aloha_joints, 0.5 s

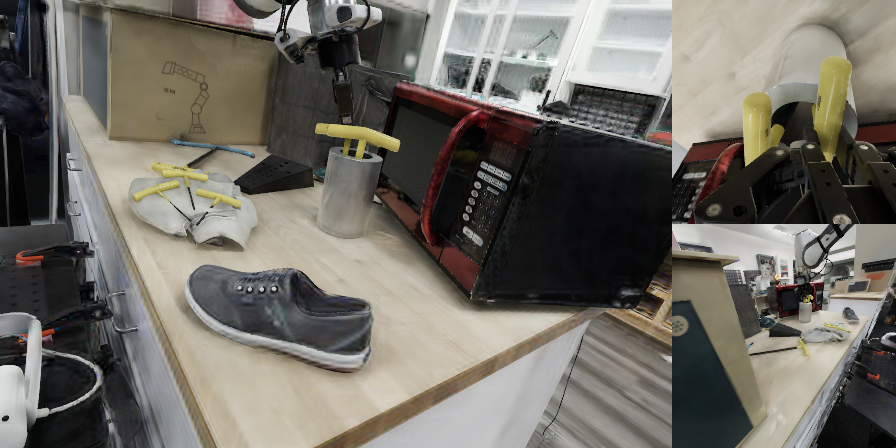R joints 9 10 -10 -111 -23 128 50, 633 -75 189, 14 -33 -93, 64 75 -17, 19. Camera 144 -657 307, 61 70 -38, 79 -59 18
[0.156, 0.177, -0.179, -1.938, -0.394, 2.239, 0.875, 0.22]

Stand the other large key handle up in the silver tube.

[0.156, 0.196, -0.183, -1.927, -0.418, 2.247, 0.906, 0.00]
